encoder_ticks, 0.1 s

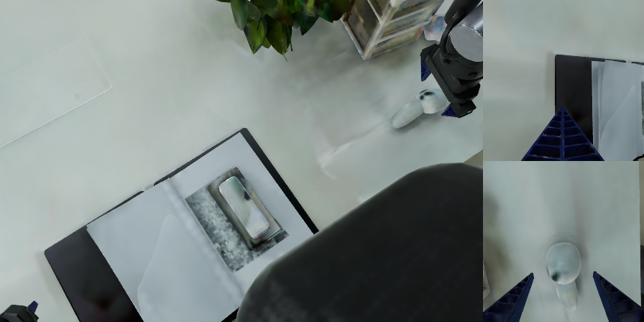R joints -10 -77 24 -88 -70 67 18, 257 -520 64, -3 -17 -98, -99 17 0, 84. L joints 7 36 20 -113 59 81 87, 320 346 111, 43 -29 -86, 3 -94 34, 0. Camera 151 29 896, 24 -15 -96, -54 -84 0
1936,1174,2320,1051,1255,2808,2258,84,2126,2453,2279,768,2721,2968,3039,0

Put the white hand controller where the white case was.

1920,1214,2340,1105,1277,2788,2235,85,2126,2453,2279,768,2721,2968,3039,0
